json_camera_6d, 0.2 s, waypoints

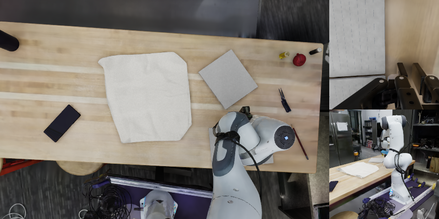R 329 44 935, -4 -10 99, -7 -99 -10, 15. Camera 939, 3 0 -100
{"arm": {"position": [0.329, 0.044, 0.935], "rotation": [-0.997, 0.071, -0.036, -0.067, -0.993, -0.102], "gripper": 0.015}}

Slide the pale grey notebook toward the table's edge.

{"arm": {"position": [0.336, 0.061, 0.934], "rotation": [-0.997, 0.067, -0.031, -0.064, -0.993, -0.096], "gripper": 0.015}}
